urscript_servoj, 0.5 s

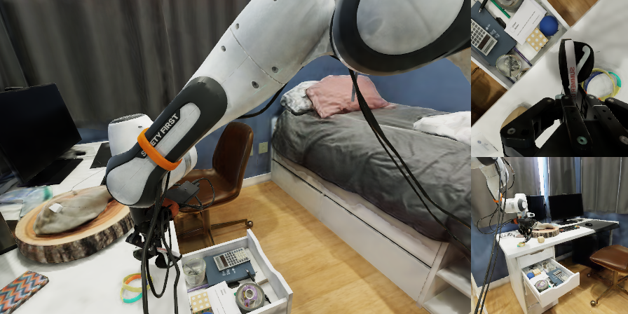R joints 42 42 0 -92 -2 134 3, 515 464 76, -1 -1 -100, -65 76 0, 14. Camera 11 466 524, 83 -39 -39, -43 -90 -2
servoj([0.7262, 0.7407, 0.0079, -1.6020, -0.0393, 2.3456, 0.0502])
rq_move(214)

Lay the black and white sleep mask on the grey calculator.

servoj([0.7267, 0.7259, 0.0063, -1.6176, -0.0400, 2.3542, 0.0528])
rq_move(255)
